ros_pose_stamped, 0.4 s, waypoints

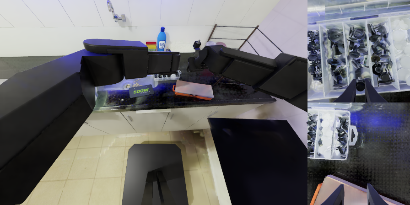R 647 -199 119, 49 10 -86, 17 -99 -1, 23. L 684 -62 57, 48 0 -88, -2 -100 -1, 9. Base. Camera 219 24 468, 50 -1 -87, 0 -100 1
right_pose: {position: {x: 0.6475, y: -0.1987, z: 0.1194}, orientation: {x: -0.962, y: -0.079, z: -0.259, w: 0.028}}
right_gripper: {position: 0.0233}
left_pose: {position: {x: 0.6842, y: -0.0620, z: 0.0572}, orientation: {x: -0.969, y: 0.010, z: -0.247, w: 0.003}}
left_gripper: {position: 0.0094}
base: {forward: 0.0000, left: 0.0000, turn_left: 0.000}

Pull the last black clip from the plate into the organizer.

right_pose: {position: {x: 0.6484, y: -0.2060, z: 0.1208}, orientation: {x: -0.962, y: -0.075, z: -0.261, w: 0.024}}
right_gripper: {position: 0.0243}
left_pose: {position: {x: 0.6856, y: -0.0612, z: 0.0576}, orientation: {x: -0.969, y: 0.008, z: -0.249, w: 0.004}}
left_gripper: {position: 0.0017}
base: {forward: 0.0000, left: 0.0000, turn_left: -0.001}
